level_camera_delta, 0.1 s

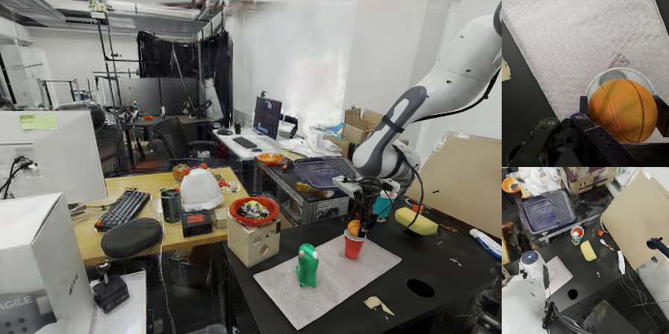R 374 500 719, -13 99 -12, -9 10 99, 59. Camera 618, 0 35 94, 100 -1 0

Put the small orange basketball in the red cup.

R499502502502500500460
